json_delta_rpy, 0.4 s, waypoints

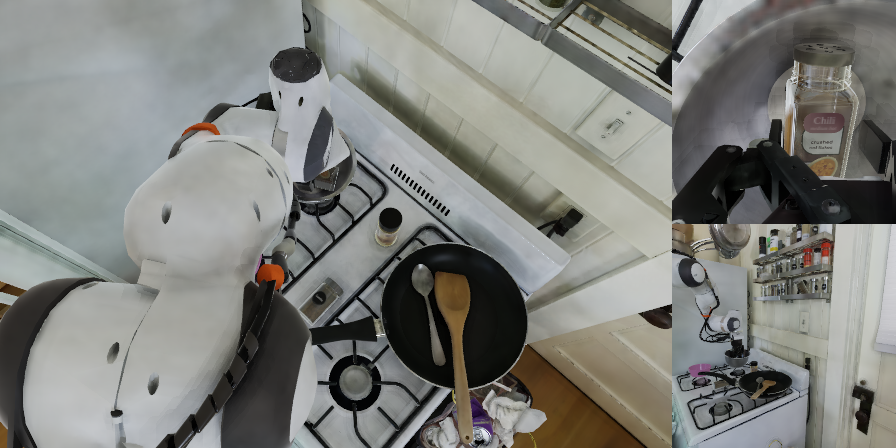R 548 381 85, 6 4 -100, 84 54 7, 59. Camera 265 33 902, 26 26 -93, 70 -72 -1

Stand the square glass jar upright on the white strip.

{"arm": {"position": {"x": -2.4, "y": -1.6, "z": 0.4}, "rotation": {"roll": 0.0, "pitch": -0.1, "yaw": 0.1}, "grip": 0.06}}
